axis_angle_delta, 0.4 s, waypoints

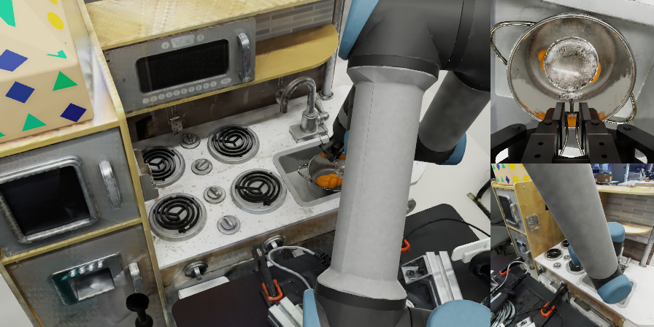R 618 -169 120, 26 5 -96, -22 97 -1, 12. Camera -173 359 1121, 62 -23 -75, -35 -94 0

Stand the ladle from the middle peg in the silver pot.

position: 0.0 0.0 -1.3; rotation: 0.67 0.67 -0.32 0.1; gripper: 0.0
